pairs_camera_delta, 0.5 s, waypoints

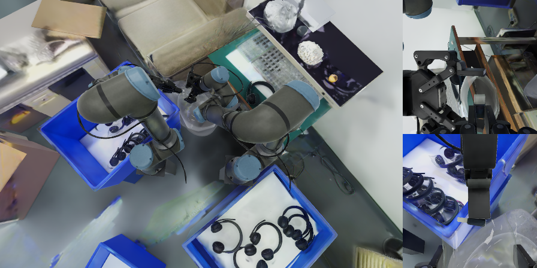R -84 -234 1129, -58 10 81, 17 -96 24, 76. L -128 -247 1108, 92 24 31, -35 17 92, 13. Camera 1135, 0 -24 -97

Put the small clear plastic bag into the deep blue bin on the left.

R: position x=+0 y=+0 z=+0 grip=-40 | L: position x=+2 y=+0 z=+1 rotation rx=-0.1 ry=+0.0 rz=+0.0 grip=+15
